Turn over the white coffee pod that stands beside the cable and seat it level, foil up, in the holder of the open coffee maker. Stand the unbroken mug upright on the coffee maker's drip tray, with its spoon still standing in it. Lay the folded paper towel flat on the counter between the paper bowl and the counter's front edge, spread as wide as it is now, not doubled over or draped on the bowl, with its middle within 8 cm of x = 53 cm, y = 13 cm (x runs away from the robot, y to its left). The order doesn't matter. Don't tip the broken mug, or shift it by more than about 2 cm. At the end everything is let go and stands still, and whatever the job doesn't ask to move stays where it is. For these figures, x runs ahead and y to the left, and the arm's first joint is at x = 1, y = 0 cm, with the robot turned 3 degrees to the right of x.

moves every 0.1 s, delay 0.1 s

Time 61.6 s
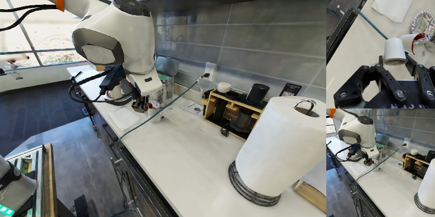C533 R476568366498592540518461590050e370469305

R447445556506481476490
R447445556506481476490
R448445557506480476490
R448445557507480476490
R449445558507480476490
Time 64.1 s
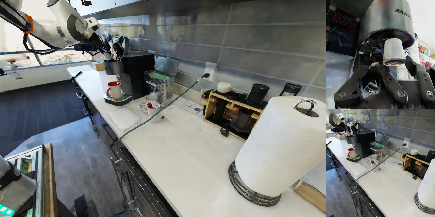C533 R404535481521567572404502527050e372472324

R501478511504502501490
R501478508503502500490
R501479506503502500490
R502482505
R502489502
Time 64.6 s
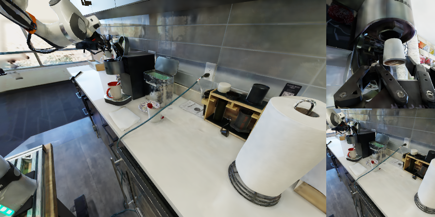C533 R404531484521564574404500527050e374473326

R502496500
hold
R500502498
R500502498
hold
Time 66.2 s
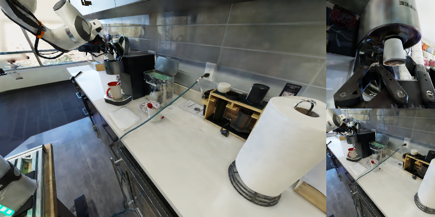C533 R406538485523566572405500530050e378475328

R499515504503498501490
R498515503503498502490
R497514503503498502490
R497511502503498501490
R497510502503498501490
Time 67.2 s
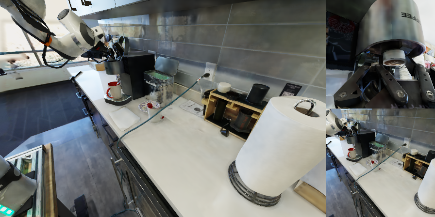C533 R407545485523565572404500530050e381476331

R497504501503499501490
R497503501502499501490
R497503501502498502490
R498502501
R499502500
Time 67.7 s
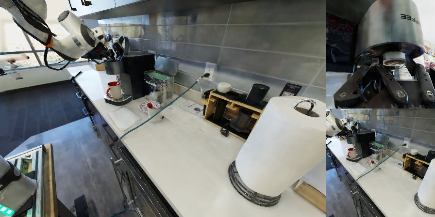C533 R406545486522564573404499529050e381476331

hold
hold
hold
R500499500500500499516
R500499500500500499516
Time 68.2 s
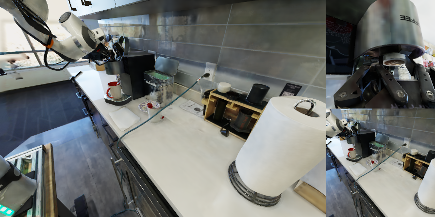C533 R406546486520564574404498528050e381477331

R499499500500500499516
R499499500500500499509
hold
hold
hold
hold
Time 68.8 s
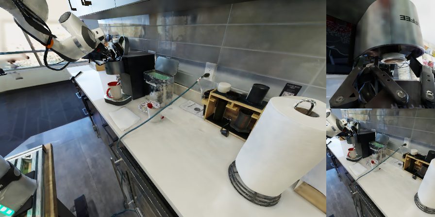C533 R406546486520564574404498528065e381477331

hold
hold
hold
R500490495
R498481491
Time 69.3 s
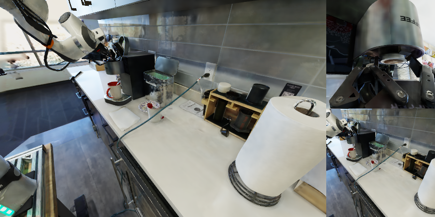C533 R406546486521564574404499528065e380476330

R493471473500501501510
R489469463499500500510
R488476457498500499507
R487482449497500497509
R490491455497500496509
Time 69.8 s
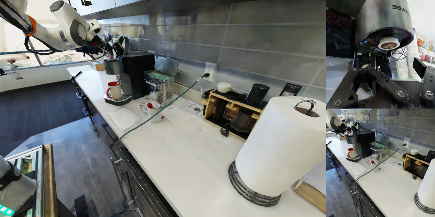C533 R403534479519563575404495528077e370472323

R490489449497500496508
R491491454497500497500
R492492458497500498500
R493498469497500498500
R495504480496499499500
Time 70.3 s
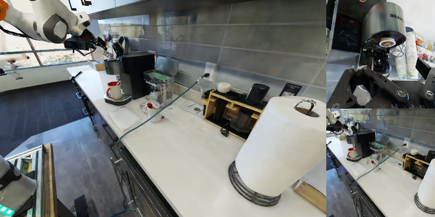C533 R400527466522561576404497529085e355469312

R496510487496499500500
R497512492496498501500
R497512494496498501500
R497511496496498501500
R497508497497498500500
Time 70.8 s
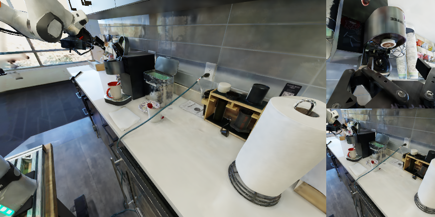C533 R400528463522563575404498530085e352469310

R497504498
R497502499
R498501500
R498500500
hold
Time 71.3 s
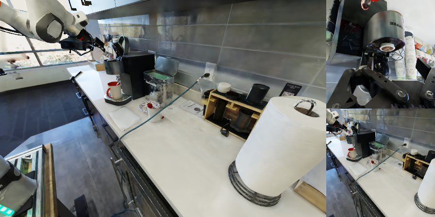C533 R399529463521564574404499528085e352469309

hold
hold
hold
R502500500
R502500500
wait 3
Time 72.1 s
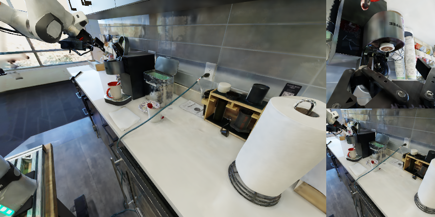C533 R399530463521564574404499528085e352469309

hold
hold
hold
hold
hold
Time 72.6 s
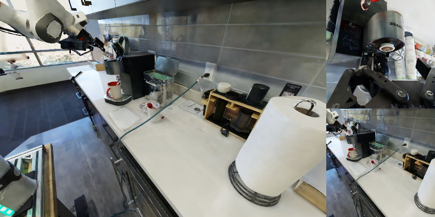C533 R399530463521564574404499528085e352469309

hold
hold
hold
hold
hold
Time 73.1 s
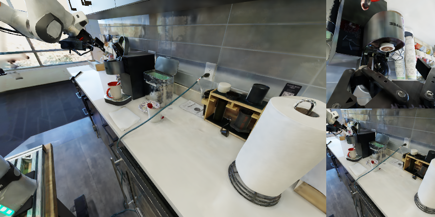C533 R399530463521564574404499528085e352469309

hold
hold
hold
hold
hold
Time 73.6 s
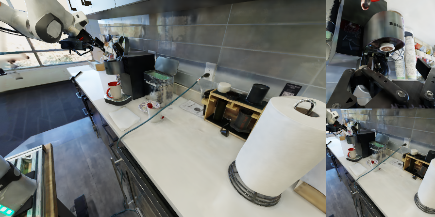C533 R399530463521564574404499528085e352469309

done
